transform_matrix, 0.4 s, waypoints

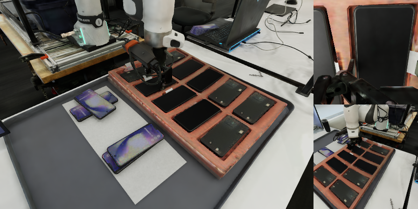R 481 -60 36, -1 -4 -100, -99 16 0, 88. Camera 858 -480 466, -47 54 -69, 74 67 2
matrix: -0.159 -0.987 -0.006 0.481 -0.987 0.160 -0.035 -0.060 0.036 0.000 -0.999 0.036; gripper: 0.088

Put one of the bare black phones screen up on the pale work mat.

matrix: -0.151 -0.989 0.001 0.483 -0.988 0.151 -0.040 -0.059 0.039 -0.007 -0.999 0.032; gripper: 0.045
